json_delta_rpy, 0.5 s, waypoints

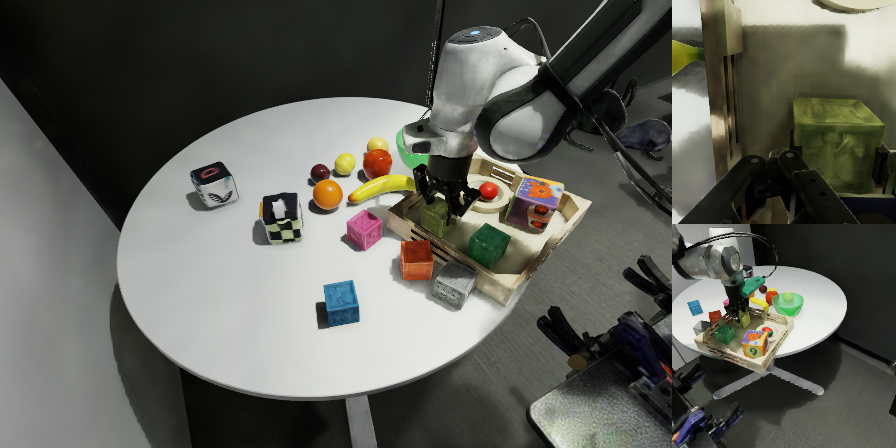R 548 150 42, -1 0 -100, -96 -27 1, 48. Camera 163 535 554, 65 -26 -71, -44 -90 -8

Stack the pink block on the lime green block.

{"arm": {"position": {"x": 0.0, "y": 0.0, "z": -3.0}, "rotation": {"roll": 0.0, "pitch": 0.1, "yaw": 0.1}, "grip": 0.81}}
